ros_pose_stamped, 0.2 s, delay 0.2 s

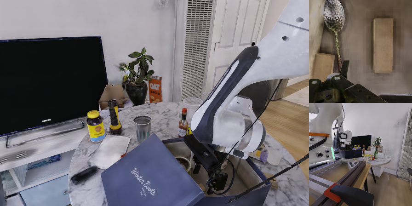R 452 154 40, 9 24 -97, 91 -41 -1, 88. Camera 254 579 577, 65 -62 -43, -69 -72 0
pose: {position: {x: 0.4517, y: 0.1542, z: 0.0404}, orientation: {x: -0.833, y: -0.538, z: -0.103, w: 0.075}}
gripper: {position: 0.0878}

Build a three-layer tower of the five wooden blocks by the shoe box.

pose: {position: {x: 0.4520, y: 0.1545, z: 0.0395}, orientation: {x: -0.827, y: -0.547, z: -0.106, w: 0.073}}
